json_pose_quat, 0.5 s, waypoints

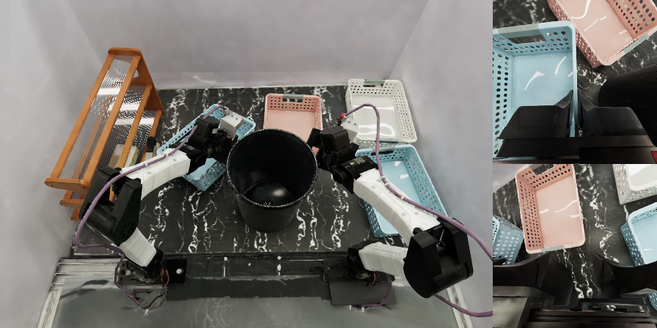R 317 -211 140, 76 -3 -65, -26 -93 -26, 90. L 359 65 109, 56 -54 -63, -64 -77 8, 6. Camera -180 4 940, 51 2 -86, -1 -100 -2
{"right": {"position": [0.317, -0.211, 0.140], "rotation": [0.065, -0.890, 0.176, -0.415], "gripper": 0.090}, "left": {"position": [0.359, 0.065, 0.109], "rotation": [0.179, 0.854, -0.292, 0.391], "gripper": 0.006}}

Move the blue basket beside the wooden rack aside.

{"left": {"position": [0.446, 0.058, 0.145], "rotation": [0.133, 0.862, -0.181, 0.454], "gripper": 0.000}}
